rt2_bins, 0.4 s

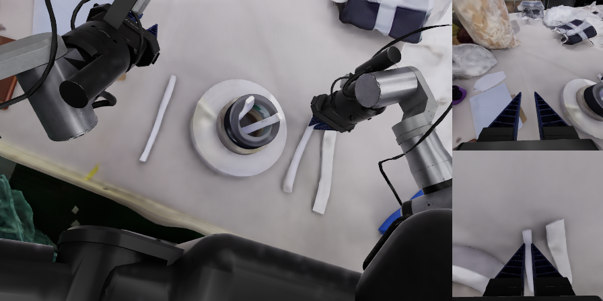R 436 -189 16, 0 0 -100, -21 -98 0, 14. L 422 290 222, 80 -23 -55, -27 -96 0, 31. Camera 93 230 849, 22 -23 -95, 27 -92 29

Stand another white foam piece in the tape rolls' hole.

0 128 115 170 125 100 128 233 128 128 128 128 128 128 178
